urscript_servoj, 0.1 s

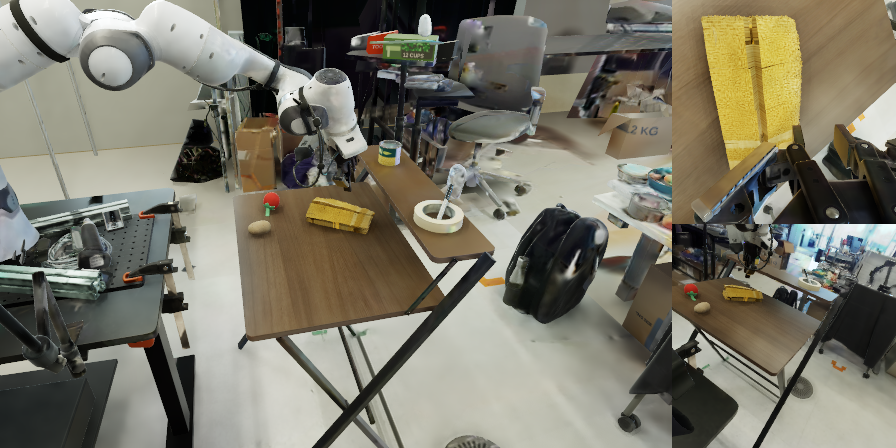R joints 3 65 7 -61 14 140 28, 815 157 114, 21 30 -93, 50 79 36, 34. Camera 554 -936 670, 17 83 -52, 98 -20 0
servoj([0.0559, 1.1371, 0.1250, -1.0703, 0.2477, 2.4434, 0.4883])
rq_move(159)

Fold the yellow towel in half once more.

servoj([0.0304, 0.8832, 0.1374, -1.3904, 0.2780, 2.4879, 0.4720])
rq_move(154)
